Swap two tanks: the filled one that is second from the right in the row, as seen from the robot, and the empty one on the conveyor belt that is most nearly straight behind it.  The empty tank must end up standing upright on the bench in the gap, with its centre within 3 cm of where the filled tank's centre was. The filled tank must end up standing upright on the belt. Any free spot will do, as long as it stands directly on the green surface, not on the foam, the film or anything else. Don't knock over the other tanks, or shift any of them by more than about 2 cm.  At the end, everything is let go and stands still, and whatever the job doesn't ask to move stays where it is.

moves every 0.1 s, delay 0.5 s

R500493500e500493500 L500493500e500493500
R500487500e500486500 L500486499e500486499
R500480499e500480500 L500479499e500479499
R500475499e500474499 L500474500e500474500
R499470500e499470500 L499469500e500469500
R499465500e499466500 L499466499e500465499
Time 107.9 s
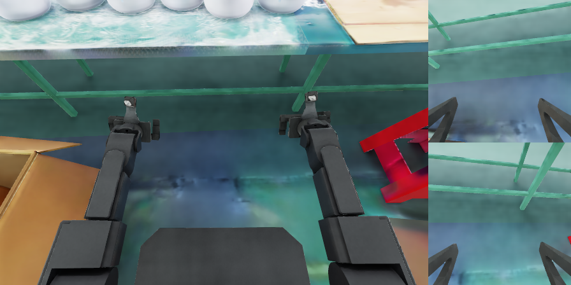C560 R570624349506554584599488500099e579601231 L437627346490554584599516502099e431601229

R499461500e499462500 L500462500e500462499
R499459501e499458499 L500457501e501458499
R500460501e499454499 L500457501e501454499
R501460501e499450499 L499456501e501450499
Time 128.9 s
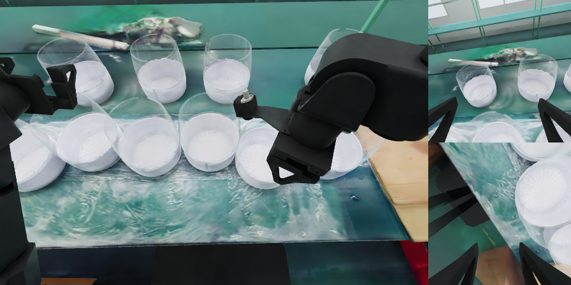C560 R529572279492599486549516586050e608522296 L422553322494522597599516502099e410592218

B520504500
B516504500
B511503500
B506502500
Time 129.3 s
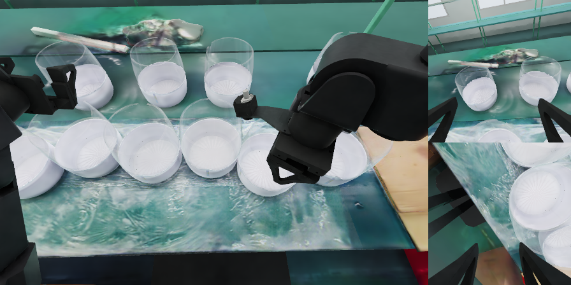C560 R529572279492599486549516586050e608522296 L422553322494522597599516502099e410592218

hold
hold
hold
R500514501
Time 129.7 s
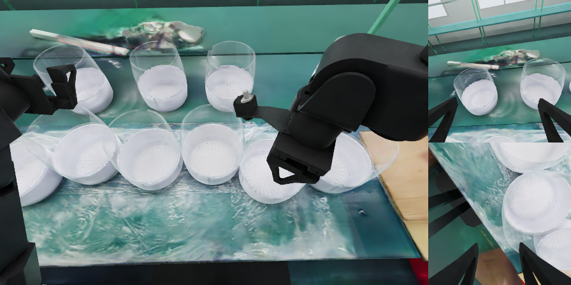C560 R529572279492599486549516586050e608522295 L422553322494522597599516502099e410592217

R500528503
R501538500
R502537499498502499500e496503502
R503524498e496491504
R506518500499500497500
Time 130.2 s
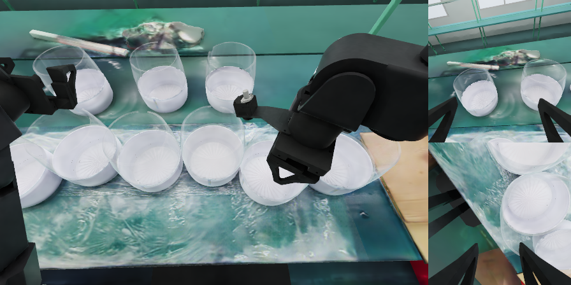C560 R528573279492599487548516587050e608523296 L422553322494522597599516502099e410592218

R500516502
R501518499
R500516498e492498505
R500513499e492494506
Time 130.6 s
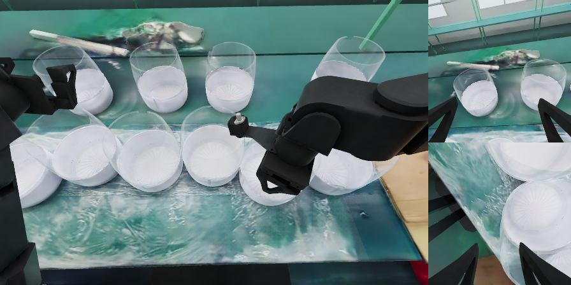C560 R528586277491598485547518586050e607527296 L422553322494522597599516502099e410592218

R502507500
R498504503
R498506501
R498508501
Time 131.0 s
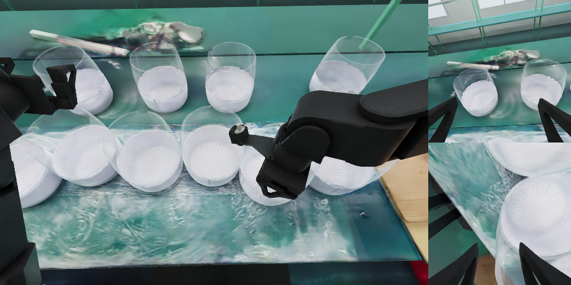C560 R528591277490598486548517586050e606526297 L422553322494522597599516502099e410592218

R498509500
R498509500e493501504
R498506499500500499460e493500504
R499502500500500499460
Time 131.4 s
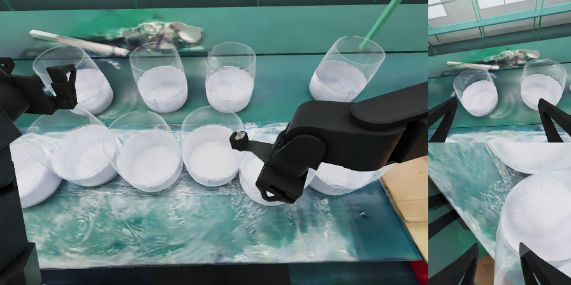C560 R529594277491599485548517586050e605525298 L422553322494522597599516502099e410592218

R498501501500500500464
R499501501500500500485
R500501501500500499493
R500501501500500499493
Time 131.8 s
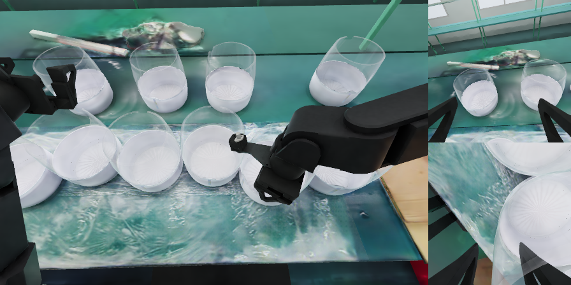C560 R528596277491599486548517586036e604526298 L422553322494522597599516502099e410592218

R500501501500500499493
hold
hold
hold
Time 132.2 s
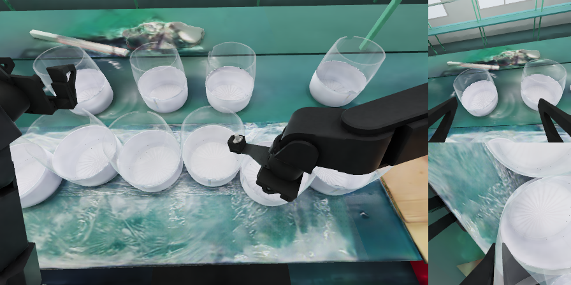C560 R528596277491599486548517586008e603526299 L422553322494522597599516502099e410592218

hold
R500495501
R500490501
R500480500
R501470499
R498456500501499503493
R493443503504497506493
R491432507507496507493e506450499
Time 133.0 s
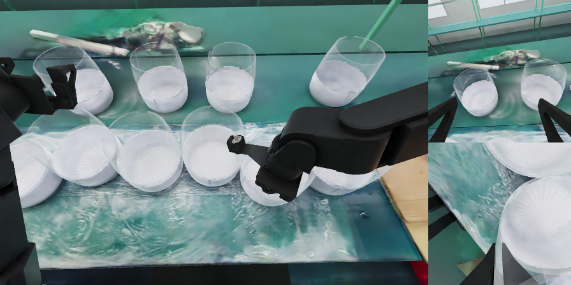C560 R528596277492599486548516586008e602525299 L422553322494522597599516502099e410592218

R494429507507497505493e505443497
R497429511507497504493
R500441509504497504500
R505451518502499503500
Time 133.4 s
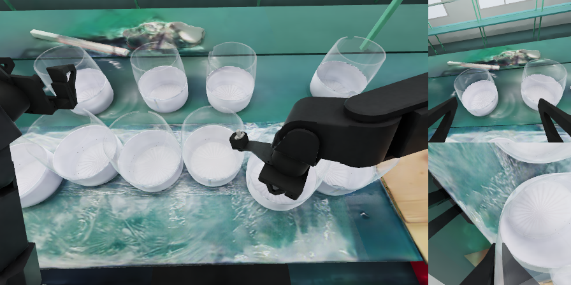C560 R529587275496598479551520584008e603518299 L422553322494522597599516502099e410592218

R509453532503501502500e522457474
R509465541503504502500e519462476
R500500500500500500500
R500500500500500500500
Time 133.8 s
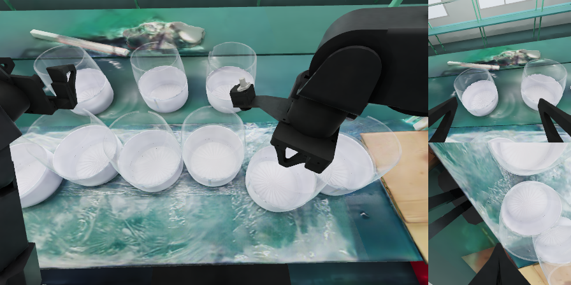C560 R528563278494598483548518586000e606501297 L422553322494522597599516502099e410592218

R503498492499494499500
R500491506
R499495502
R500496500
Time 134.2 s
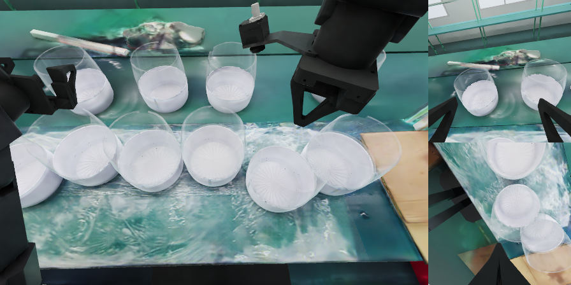C560 R530551290491599487551515585000e610490291 L422553322494522597599516502099e410592218

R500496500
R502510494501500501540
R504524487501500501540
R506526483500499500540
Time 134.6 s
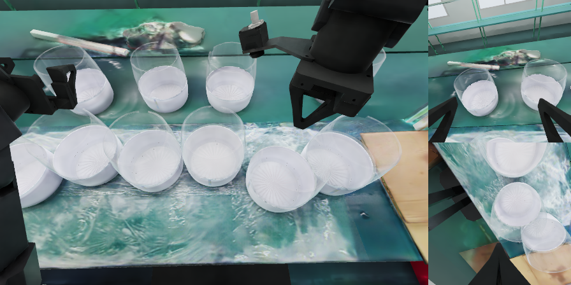C560 R530552287494599484546517587000e610490292 L422553322494522597599516502099e410592218

R508530479498499499521e498501502
R508532482500500500508e497501502
R511526482
R506526482499498500500
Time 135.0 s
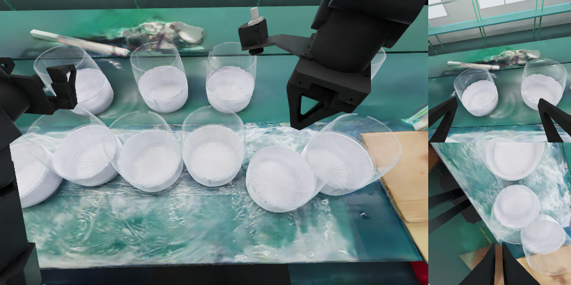C560 R529554287492599487547515587029e609491292 L422553322494522597599516502099e410592218

R504533482499500501500
R505529481
R502528483
R499531489
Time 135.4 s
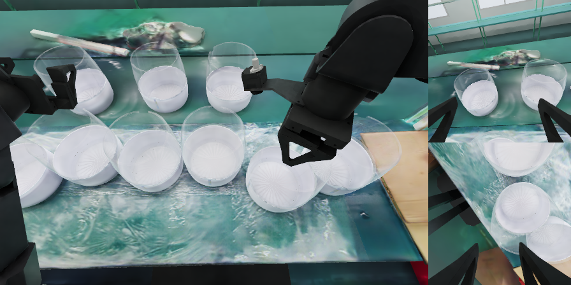C560 R532565282492599487548515586049e608495294 L422553322494522597599516502099e410592218

R500530486498499500500
R498525489
R498520493
R498520493
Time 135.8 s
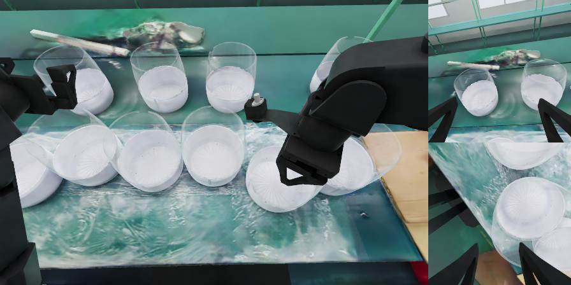C560 R532576279490599489550515585049e607502296 L422553322494522597599516502099e410592218

R498517495e497521503
R498514496e499520501
R498511495
R498507499
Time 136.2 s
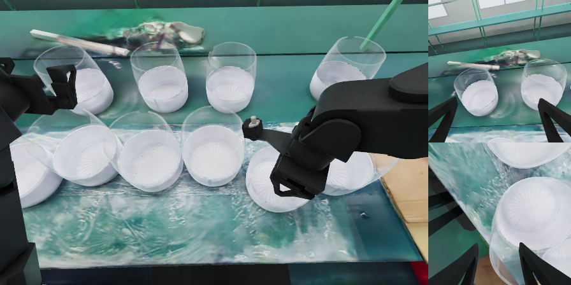C560 R532586276490599487549516586049e605509298 L422553322494522597599516502099e410592218

R498508499
R498509496
R498509496
R498508496e501516498
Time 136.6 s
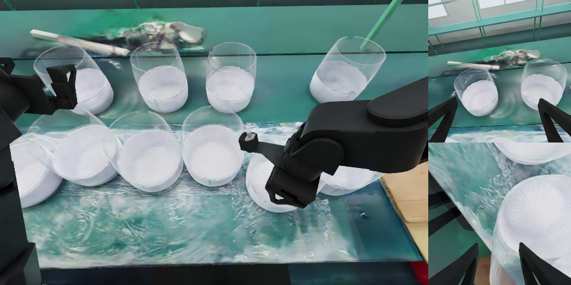C560 R532592275491599487549516585049e604515299 L422553322494522597599516502099e410592218

R499505497500499500460e502514498
R498503496498500501460
R500499500500500500464
R500499501500500500485
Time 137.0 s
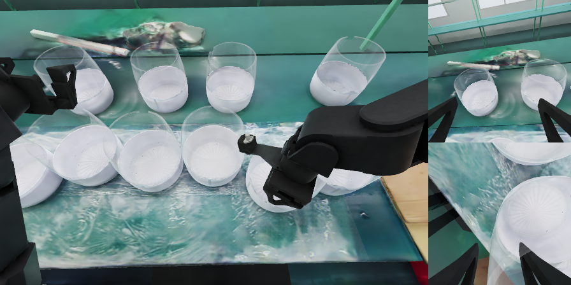C560 R532594275490599487550516585049e603517300 L422553322494522597599516502099e410592218

R499500501500500500493
R500500501500501500494
R500500501500501500494
hold
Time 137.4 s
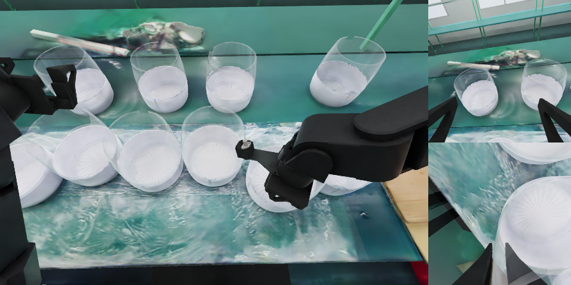C560 R531596274491599486548517586008e603520299 L422553322494522597599516502099e410592218

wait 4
R500496501
R500493501
R499490500
R498486500
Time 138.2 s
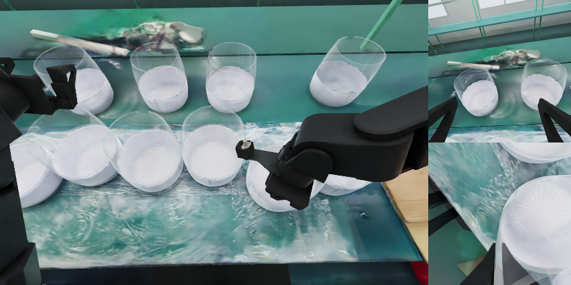C560 R531596274491599486549517586007e603520299 L422553322494522597599516502099e410592218

R498481500
R498477499502498502494e506490497
R496478500503497503494e505491498
R496483499503497504494
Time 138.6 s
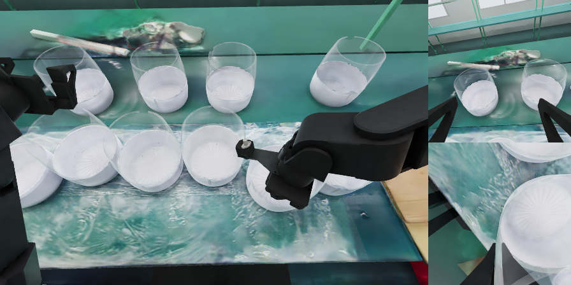C560 R531595274492599485550517585007e603520299 L422553322494522597599516502099e410592218

R498487499503497503494
R498488499503497503494
R498488498503497503494
R498488498503497503494
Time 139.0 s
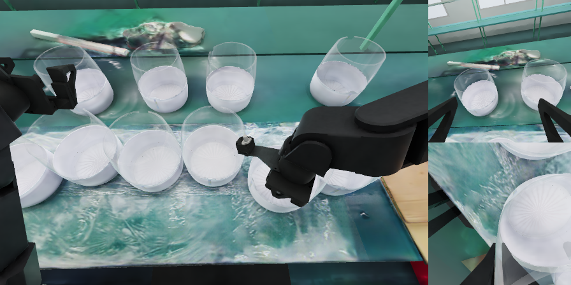C560 R531593274493598484551518584007e604520299 L422553322494522597599516502099e410592218

R498489499503497502494
R498493501502498501494
R499496501
hold
hold
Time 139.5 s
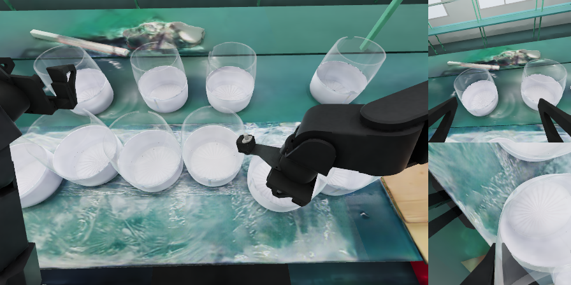C560 R531591273492598484550518585007e604519299 L422553322494522597599516502099e410592218

hold
R499494500
R499489500
R499480500
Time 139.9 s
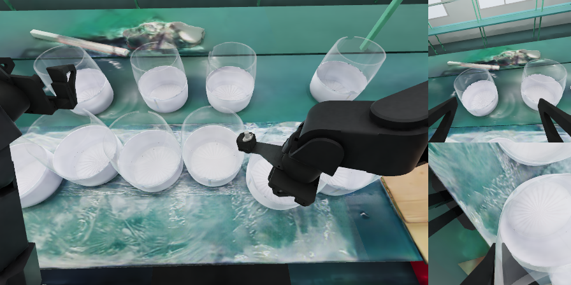C560 R531590274491599486549517586007e605517299 L422553322494522597599516502099e410592218

R500474499
R500465499
R500460500
R500452502
R499448504
R499446508e510455485
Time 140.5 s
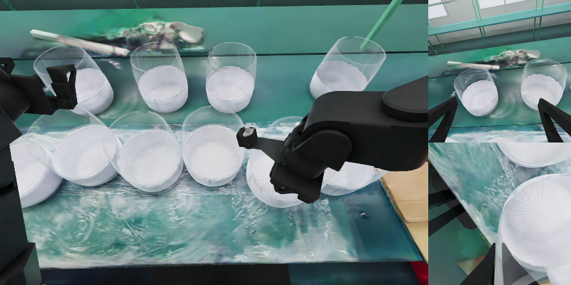C560 R531583274492599486548516586007e605513298 L422553322494522597599516502099e410592218

R499446513502502502494e512452480
R503450528502504501494
R503454542502506502494
R502467550500509502494
